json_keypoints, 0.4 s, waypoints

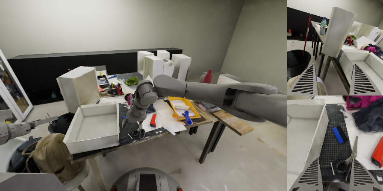R 297 99 76, 38 25 -89, 37 -92 -10, 99. L 262 573 141, 90 -18 -40, -7 -96 27, 113. Base. Camera -235 23 590, 87 1 -50, 1 -100 0
{"right": {"points": [251.4, 68.9, 182.7, 275.1, 154.1, 82.1, 319.1, 44.7, 69.8]}, "left": {"points": [154.0, 595.2, 189.2, 256.7, 509.6, 159.1, 266.4, 636.7, 122.7]}, "base": [0.0, 0.0, 0.000]}

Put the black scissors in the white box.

{"right": {"points": [234.4, 56.8, 176.8, 284.2, 122.0, 69.9, 296.6, -0.3, 71.7]}, "left": {"points": [154.0, 595.6, 189.8, 256.7, 509.2, 159.9, 266.5, 637.7, 122.9]}, "base": [0.0, -0.1, 0.000]}
